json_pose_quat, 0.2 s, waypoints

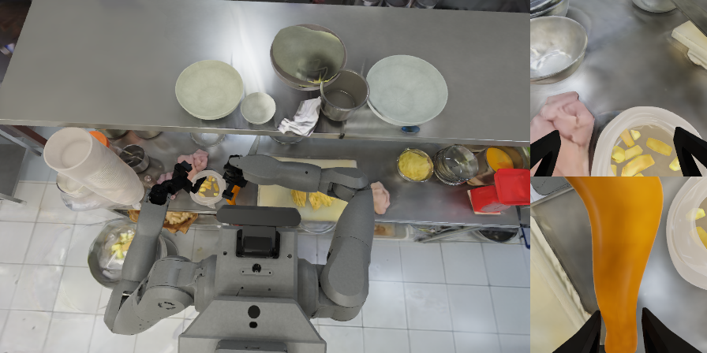R 418 109 129, -1 0 -100, 34 94 -1, 32. L 449 291 149, 65 -52 -55, -62 -78 1, 89. Camera 24 -9 1409, 32 0 -95, 4 -100 1
{"right": {"position": [0.418, 0.109, 0.129], "rotation": [0.004, -0.171, -0.985, 0.002], "gripper": 0.032}, "left": {"position": [0.449, 0.291, 0.149], "rotation": [0.159, 0.833, -0.288, 0.445], "gripper": 0.089}}

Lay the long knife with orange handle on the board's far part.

{"right": {"gripper": 0.000}, "left": {"gripper": 0.087}}
